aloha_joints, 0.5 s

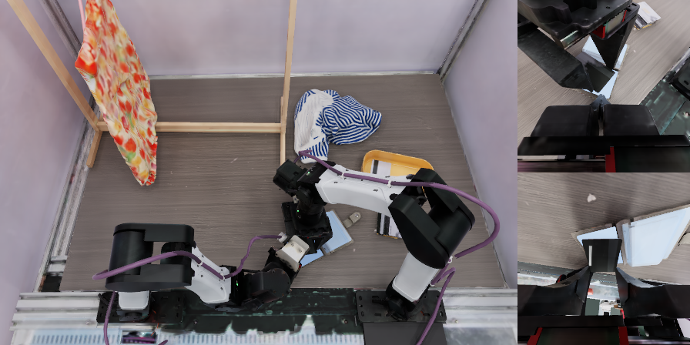R joints 47 98 58 -50 -5 38, 145 -92 41, -7 6 -100, 15 -99 -8, 53. L joints -88 106 30 43 -39 -24, 109 -68 20, 65 -63 -42, -68 -73 5, 0. Camera -172 0 960, 50 2 -87, 0 -100 -3
[-1.534, 1.846, 0.531, 0.749, -0.682, -0.426, 0.00, 0.817, 1.707, 1.013, -0.879, -0.088, 0.671, 0.61]

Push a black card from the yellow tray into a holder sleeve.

[-1.534, 1.862, 0.528, 0.706, -0.674, -0.425, 0.00, 0.789, 1.698, 0.992, -0.870, -0.082, 0.647, 0.58]
